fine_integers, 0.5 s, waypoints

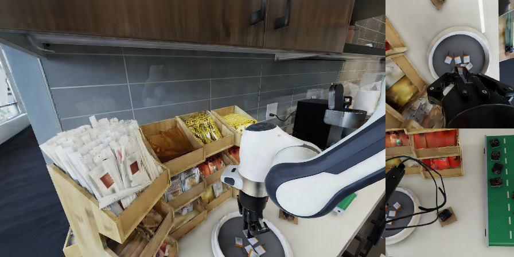R 385 170 67, 1 -1 -100, -93 36 -2, 21. Camera 167 491 528, 81 -49 -32, -53 -85 -4
38531,16988,6711,-17717,25867,-273,2117

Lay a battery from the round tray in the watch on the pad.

38053,11283,7303,-10228,29715,71,17
